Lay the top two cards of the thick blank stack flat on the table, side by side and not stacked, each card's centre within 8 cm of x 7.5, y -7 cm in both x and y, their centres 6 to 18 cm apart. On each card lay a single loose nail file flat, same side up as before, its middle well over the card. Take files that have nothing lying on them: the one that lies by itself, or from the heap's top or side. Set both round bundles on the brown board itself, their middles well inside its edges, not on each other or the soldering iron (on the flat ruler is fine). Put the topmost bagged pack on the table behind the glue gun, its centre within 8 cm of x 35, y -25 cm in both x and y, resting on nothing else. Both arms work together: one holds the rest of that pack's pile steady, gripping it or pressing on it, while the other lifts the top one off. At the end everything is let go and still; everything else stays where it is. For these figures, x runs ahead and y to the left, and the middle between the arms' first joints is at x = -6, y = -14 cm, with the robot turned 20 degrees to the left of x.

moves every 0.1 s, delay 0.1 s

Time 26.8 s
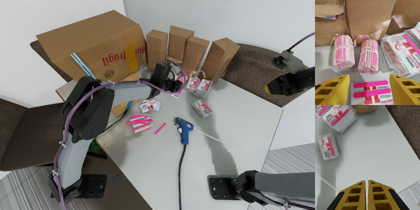C559 R606585316487592537595500533000 L528621360561551560573492432055

L506521506499505499500
L507518508500505498500
L507514509501504498500
L505507508502503498500
L506503508502502499500
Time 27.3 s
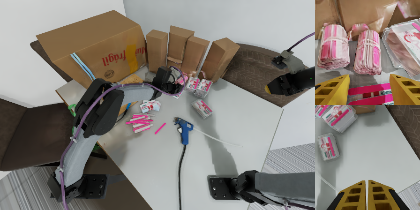C559 R606585316487592537595500533000 L531630362564552557571489430055

L505501508
L505501509
L503505506
L503508504
L503510504
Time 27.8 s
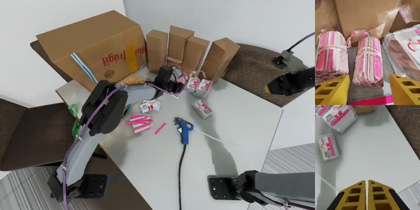C559 R606585316487592537595500533000 L533630365565549558570489430055

L503510503
L501509501
L499509499498501503500
L498510498498501503500
L498510497498501503500
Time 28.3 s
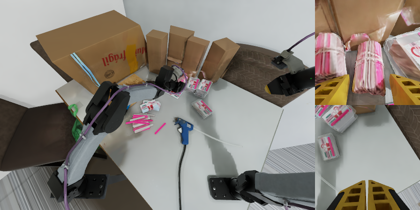C559 R606585316487592537595500533000 L535630367566547558570489429055

L497510497498501503500
L497510497498501503500
L497509497498501503500
L497509497498501503500
L498507498
L498504499
